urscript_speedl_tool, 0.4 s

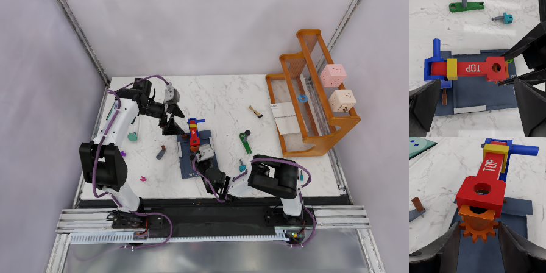R -45 844 421, -37 0 93, 93 0 37, 42. L -98 732 485, 91 41 0, 7 -15 -99, 85. Camera 953, -1 87 50, 100 1 0

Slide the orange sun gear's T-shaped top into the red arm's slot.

speedl(in_tool([-0.003, 0.026, -0.024, -0.08, -0.07, -0.03]), a=5) # right
rq_move(255) # right
speedl(in_tool([0.000, 0.000, 0.000, 0.00, 0.00, 0.00]), a=5) # left
rq_move(1) # left
